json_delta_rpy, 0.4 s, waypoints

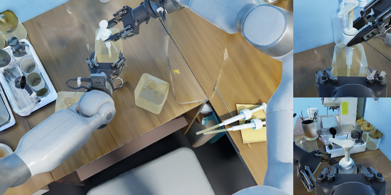R 649 -78 200, 13 83 -54, 99 -16 0, 39. L 627 -68 124, 77 -36 -53, -42 -91 0, 82. Camera 149 9 1216, 25 -11 -96, -42 -91 0

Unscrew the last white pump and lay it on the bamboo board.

{"right": {"position": {"x": 2.6, "y": 1.0, "z": -2.0}, "rotation": {"roll": -0.3, "pitch": -0.3, "yaw": 12.1}, "grip": 0.25}, "left": {"position": {"x": 1.1, "y": 2.2, "z": 0.0}, "rotation": {"roll": 0.4, "pitch": 0.1, "yaw": -0.4}, "grip": 0.73}}
